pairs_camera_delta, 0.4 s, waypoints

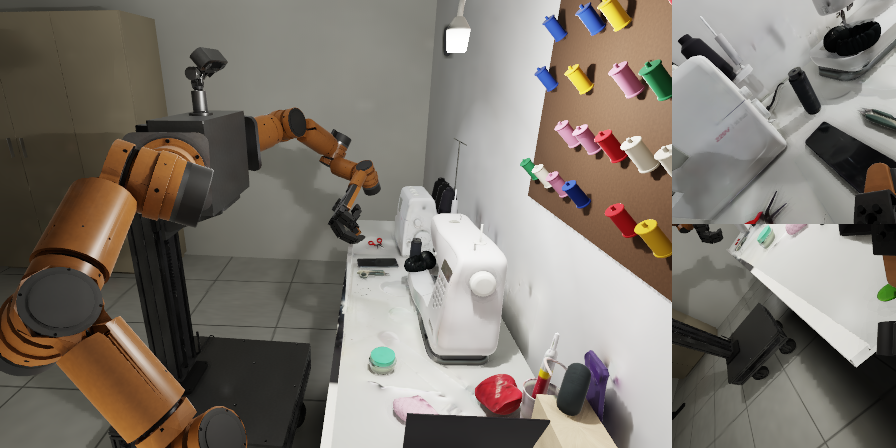R 19 525 578, 6 34 94, 5 -94 34, 4, tips -96 -85 137, -83 -93 131, -49 -94 127, -37 -90 42, -19 -109 35. L 89 48 1589, 67 71 22, -5 34 -94, 44, tips -97 76 147, -100 121 152, -75 138 149, -37 91 42, -19 109 34. Camera 715, 0 -94 -34

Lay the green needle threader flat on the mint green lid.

R: position x=+1 y=-34 z=-5 rotation rx=-0.1 ry=+0.0 rz=+0.0 grip=-1 thumb thumb_x=-1 thumb_y=+0 thumb_z=+0 index index_x=+0 index_y=+0 index_z=+0 middle middle_x=+0 middle_y=+0 middle_z=+0 ring ring_x=+0 ring_y=+0 ring_z=+0 little little_x=+0 little_y=+0 little_z=+0 | L: position x=+0 y=+0 z=+0 grip=-1 thumb thumb_x=+0 thumb_y=+1 thumb_z=-1 index index_x=+0 index_y=+1 index_z=+0 middle middle_x=+0 middle_y=+1 middle_z=+0 ring ring_x=+0 ring_y=+0 ring_z=+1 little little_x=+0 little_y=+0 little_z=+0
